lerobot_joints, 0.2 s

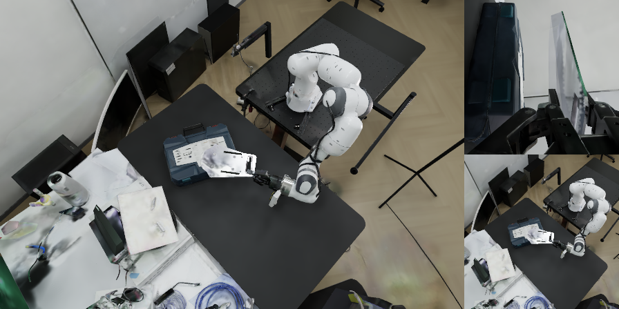R joints 66 64 -29 -102 -54 101 -115, 541 92 159, 38 -92 3, -5 1 100, 23. Camera 1028 431 1520, -33 -31 -89, -68 73 0
{"j1.pos": 65.5, "j2.pos": 64.2, "j3.pos": -28.9, "j4.pos": -102.5, "j5.pos": -54.3, "j6.pos": 100.8, "j7.pos": -115.5, "grip.pos": 27}

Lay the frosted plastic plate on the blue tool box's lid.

{"j1.pos": 54.9, "j2.pos": 72.1, "j3.pos": -30.0, "j4.pos": -87.5, "j5.pos": -49.6, "j6.pos": 96.2, "j7.pos": -124.0, "grip.pos": 0}
